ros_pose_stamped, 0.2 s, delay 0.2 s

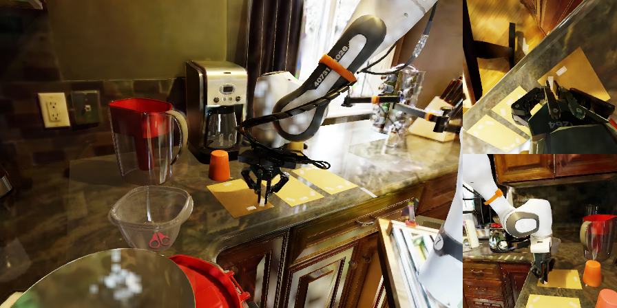R 458 -53 22, 0 0 -100, 99 13 0, 13. Camera 326 593 416, 31 -87 -37, -94 -35 4
pose: {position: {x: 0.4581, y: -0.0530, z: 0.0215}, orientation: {x: 0.658, y: 0.753, z: 0.002, w: 0.000}}
gripper: {position: 0.0128}

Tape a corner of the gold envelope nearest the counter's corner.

pose: {position: {x: 0.4583, y: -0.0530, z: 0.0220}, orientation: {x: 0.658, y: 0.753, z: 0.003, w: 0.001}}
gripper: {position: 0.0310}
